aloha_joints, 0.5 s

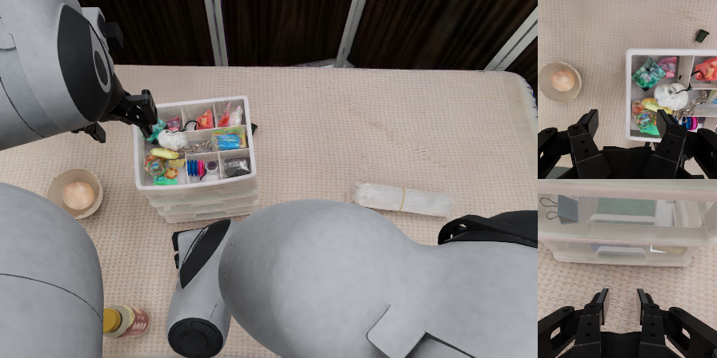R joints 43 15 7 -145 -107 156 97, 314 97 51, 55 8 -83, 17 -99 1, 30. L joints 58 -32 -56 -138 -30 116 -34, 441 221 285, 1 0 -100, 15 -99 0, 65. Camera 147 -21 841, 36 1 -93, 2 -100 0
[1.017, -0.563, -0.985, -2.411, -0.520, 2.021, -0.588, 0.76, 0.747, 0.254, 0.125, -2.536, -1.860, 2.719, 1.687, 0.36]

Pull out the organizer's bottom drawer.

[1.020, -0.559, -0.987, -2.408, -0.517, 2.019, -0.585, 0.76, 0.752, 0.334, 0.123, -2.485, -1.946, 2.674, 1.795, 0.35]
